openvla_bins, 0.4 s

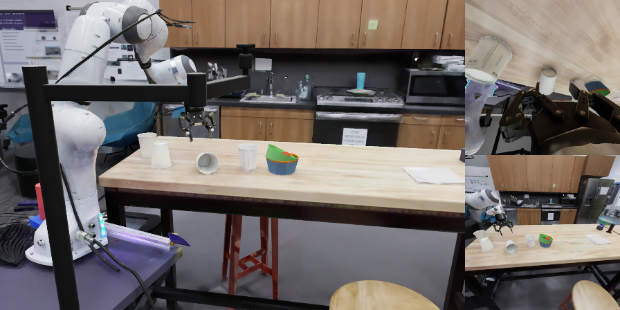R -120 -61 1492, 24 94 -26, 94 -15 31, 75. Camera 481, 0 -96 -29

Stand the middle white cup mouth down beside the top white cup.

130 142 125 122 129 127 221
